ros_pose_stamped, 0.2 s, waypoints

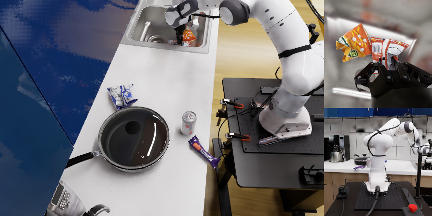R 431 -579 -77, -3 -3 -100, -10 100 -2, 40. Camera 488 640 898, 2 -60 -80, -100 -4 0
pose: {position: {x: 0.4312, y: -0.5791, z: -0.0767}, orientation: {x: 0.048, y: -0.999, z: 0.013, w: 0.017}}
gripper: {position: 0.0400}

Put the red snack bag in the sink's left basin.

pose: {position: {x: 0.4368, y: -0.5775, z: -0.0815}, orientation: {x: 0.031, y: -1.000, z: 0.000, w: 0.001}}
gripper: {position: 0.0637}
